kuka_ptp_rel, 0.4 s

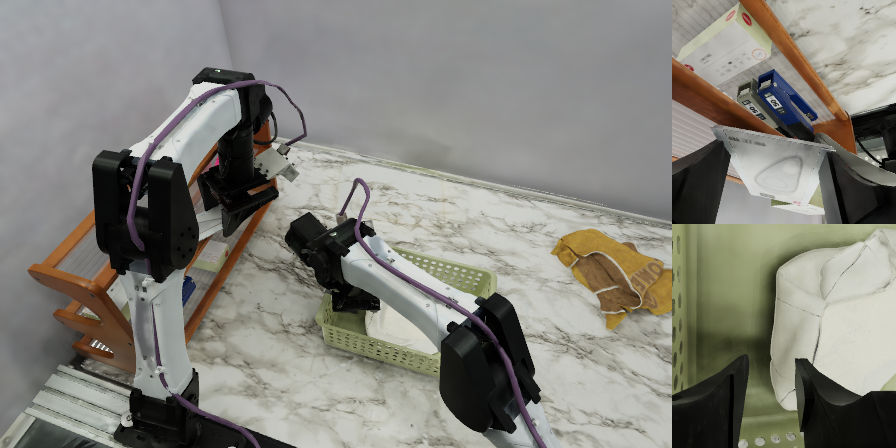R joints 60 148 136 -71 32 42, 313 92 40, 50 -17 -85, 17 -94 29, 35. L joints 5 113 110 -90 -5 37, 325 373 174, -8 10 -99, -53 -85 -4, 62. Camera -109 10 753, 63 21 -75, 32 -95 0

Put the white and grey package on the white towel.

R: PTP_REL {A1 -0.55, A2 -13.18, A3 -13.52, A4 10.18, A5 -0.69, A6 -0.47}
R: GRIP(36.3)
L: PTP_REL {A1 -2.97, A2 -1.74, A3 0.18, A4 -0.25, A5 -1.38, A6 -3.38}
L: GRIP(56.4)
